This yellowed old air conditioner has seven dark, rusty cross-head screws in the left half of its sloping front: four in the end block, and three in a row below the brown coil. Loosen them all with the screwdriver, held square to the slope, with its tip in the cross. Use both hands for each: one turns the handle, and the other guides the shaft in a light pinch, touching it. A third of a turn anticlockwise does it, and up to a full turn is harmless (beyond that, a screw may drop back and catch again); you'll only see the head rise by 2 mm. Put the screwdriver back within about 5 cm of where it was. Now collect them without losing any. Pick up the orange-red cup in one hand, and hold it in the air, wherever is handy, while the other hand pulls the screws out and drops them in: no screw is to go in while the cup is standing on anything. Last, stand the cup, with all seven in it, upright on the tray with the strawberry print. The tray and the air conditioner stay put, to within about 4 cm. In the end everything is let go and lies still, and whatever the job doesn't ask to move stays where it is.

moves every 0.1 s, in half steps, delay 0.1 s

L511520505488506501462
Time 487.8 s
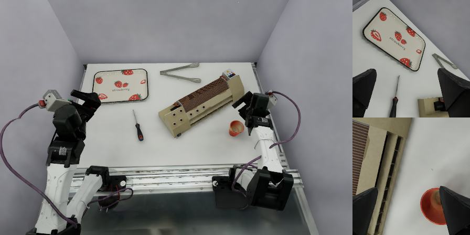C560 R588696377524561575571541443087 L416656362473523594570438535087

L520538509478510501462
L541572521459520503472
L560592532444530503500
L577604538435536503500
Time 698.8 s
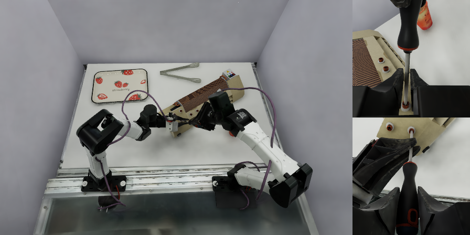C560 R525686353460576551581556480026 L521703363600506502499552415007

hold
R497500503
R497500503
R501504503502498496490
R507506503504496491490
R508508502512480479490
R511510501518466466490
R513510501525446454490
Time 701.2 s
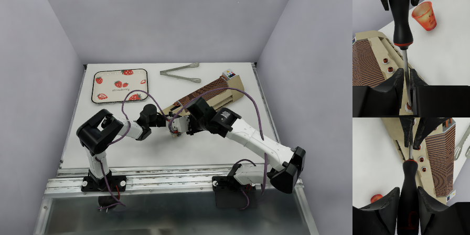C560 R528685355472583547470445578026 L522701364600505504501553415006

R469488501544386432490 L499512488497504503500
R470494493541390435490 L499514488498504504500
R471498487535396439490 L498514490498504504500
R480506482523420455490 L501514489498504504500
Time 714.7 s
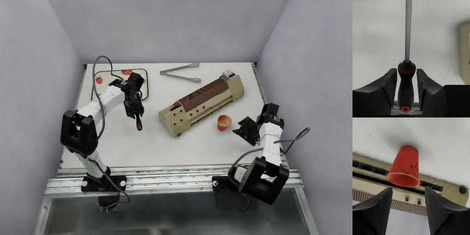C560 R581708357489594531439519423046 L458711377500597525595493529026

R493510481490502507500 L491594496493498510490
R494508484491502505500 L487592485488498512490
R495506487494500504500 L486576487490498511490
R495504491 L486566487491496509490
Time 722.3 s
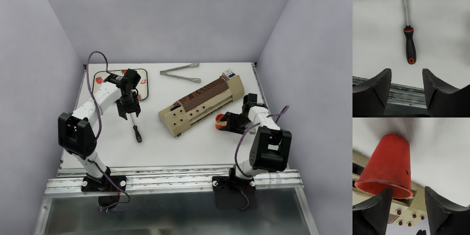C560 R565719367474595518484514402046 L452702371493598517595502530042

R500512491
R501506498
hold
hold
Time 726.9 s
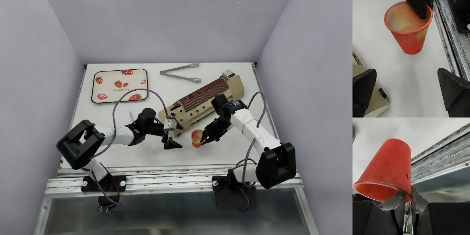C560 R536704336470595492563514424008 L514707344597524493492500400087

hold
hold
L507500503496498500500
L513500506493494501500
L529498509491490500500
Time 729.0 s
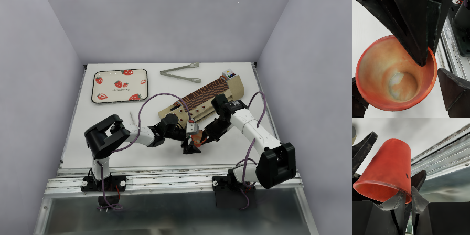C560 R536704336470595493563514424008 L536712339596526489491492401087

L505490509
L501496507
L497502505
L498502504
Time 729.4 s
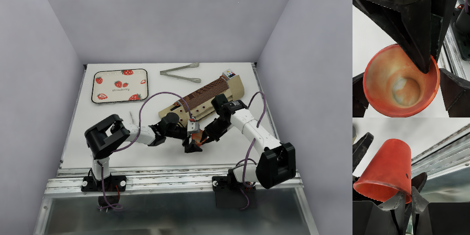C560 R535704336470595493563514424008 L538710340597524490491494401087

hold
hold
hold
hold
L498502499500500500460
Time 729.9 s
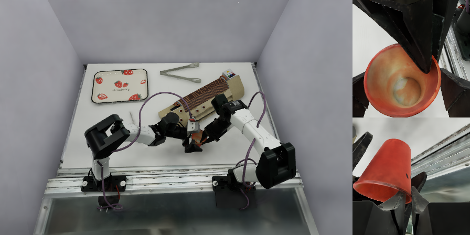C560 R535704336470595493563514424008 L538710340597524490492494401087

L498502499500500500460
L498500499500500500465
L499500497500500500475
L499500497500500500475
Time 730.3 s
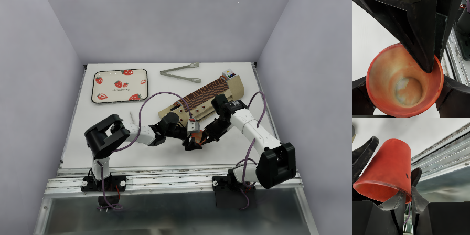C560 R535704336470595492564514424008 L538711341597525491492494400066

L498500499500500500475
R501500503500500500519
R499500502500500500519
R500500500500500500517
hold
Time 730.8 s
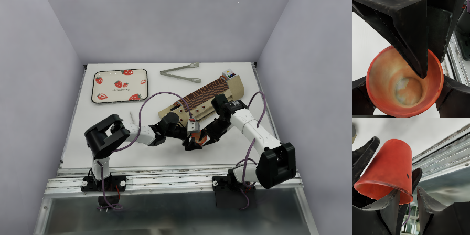C560 R535704336470595493564514424025 L538711341597525491492494400066

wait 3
R505496489495498497500
R510492478491496496500
R523470460481492493500
R536450442473490492500
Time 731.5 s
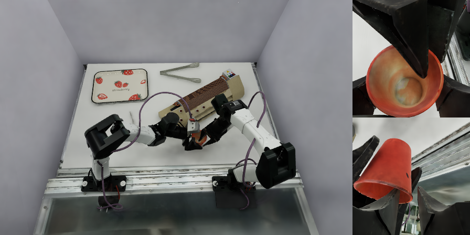C560 R536704336470595492564513424026 L538711341597525491492494400066

R535432461480492495500
R535424481490496498500
R521442536515500500500 L486512478497510505490
R511462582539500501500 L473522459493520510490
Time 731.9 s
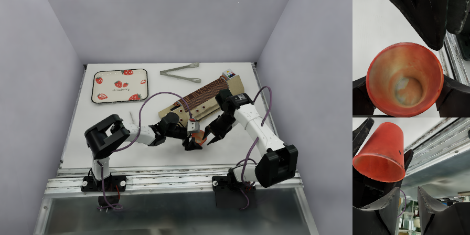C560 R539695334472595488566510425026 L538711341597525491492494401066

R496486648580486493500 L435528430490534513490
R484496706616474483500 L406522408485544513490
R452488729641462472500 L379498429495534502490
R423478729648454465500 L368478466502518492490
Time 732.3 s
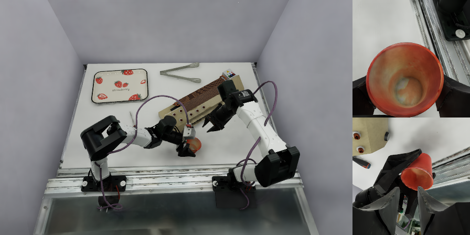C560 R538691353474595519570533437026 L528716331592531478481487403066

R390482685640454463500 L365466526517488482490
R373478655632460466500 L369462565529466476490
R369512583599462471500 L375470581531454477490
R371540526572464474500 L381478586529448480490
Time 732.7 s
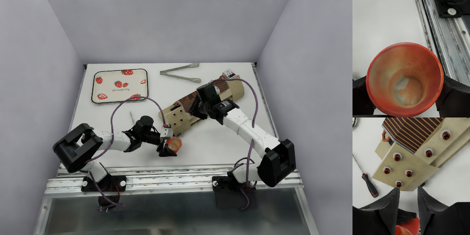C560 R523693372475576560587545479026 L508714333595529485487490401066

R414568467528468478500 L409494564516460490490
R450588431497472479500 L433508540505472498490
R488560450491486485500 L467506518502486501490
R501536474495494491500 L486504507502494501490
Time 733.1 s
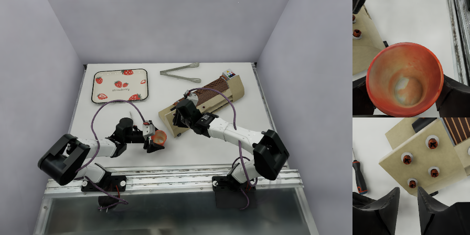C560 R505704367468568567593536508026 L491714343597523510511498401066

R507520490 L494500504
R506514496 L496502505
R506514496 L496502505
R506514496 L496502505
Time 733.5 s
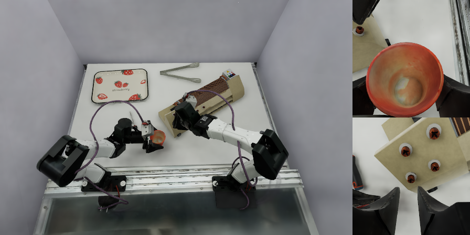C560 R505707365469570564594533509026 L490714343597523512513498401066

R505512498 L496502505
R502504501 L497502503
R498498504
R497494505
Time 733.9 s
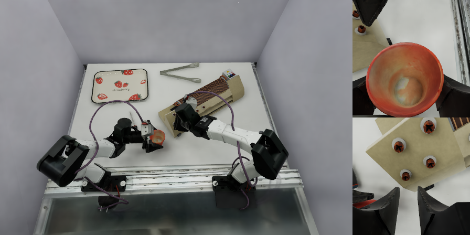C560 R506709364470571563594532509026 L489714344596523513513499401066

R498496504
R498496504
hold
hold
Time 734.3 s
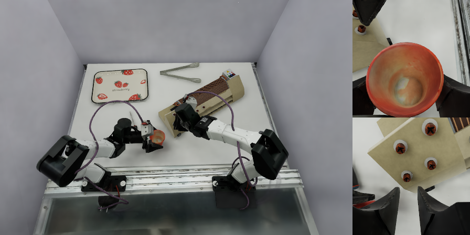C560 R506709364470570564594532509026 L489714344596523513513499401066

hold
R496498505501500503508
R489496510505498504508
R484500517506498507506
R479506521506498507500
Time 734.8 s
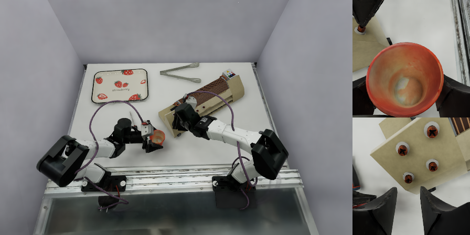C560 R506708364469570565594533510033 L489714344596524513513499401066

R482518520
R484524519499500502500
R491526516
R497528512496500498500
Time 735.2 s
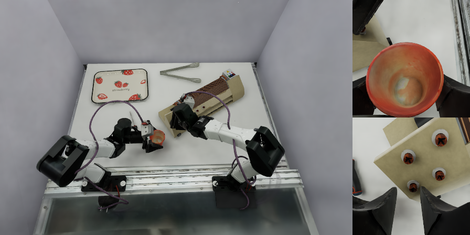C560 R503711367468568566593534511034 L489714344596524513513499401066

R501522507495500497500
R505520504495500497500
R505520503495500497500
R504520502495500497500
R504520502495500497500
R504520502495500497500
R504520502495500497500
R504520502495500497500
R504520502495500497500
R504520502495500497500
R510506502495500497500
R516490503495500497500
R516492503495500497500
R516492503495500497500
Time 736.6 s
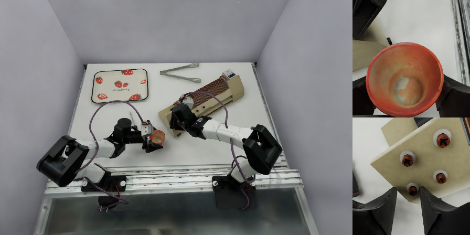C560 R502712368468568566594533511034 L489714344596524513513499401066

R510490502
R507488503
R505486504
R505486504
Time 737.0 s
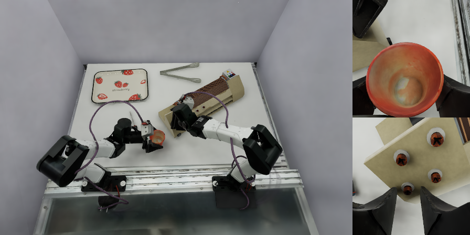C560 R504713367469570565594531511034 L489714344596524513513499401066

R502484505
R498484504
R495486502
R496488500
